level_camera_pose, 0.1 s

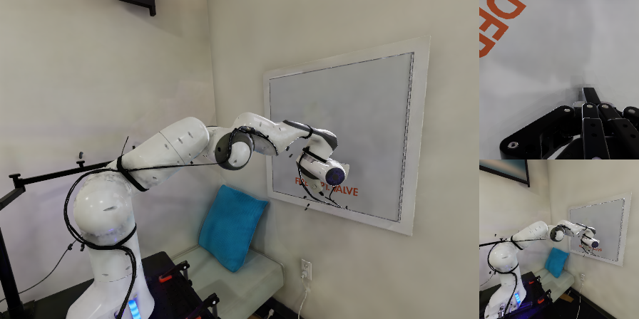R 382 260 1127, 17 6 98, -53 -84 14, 0. Camera 519, -1 20 98, 100 6 0
R596565532517506598447416514000

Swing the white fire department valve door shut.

R593564530517507598446417515000
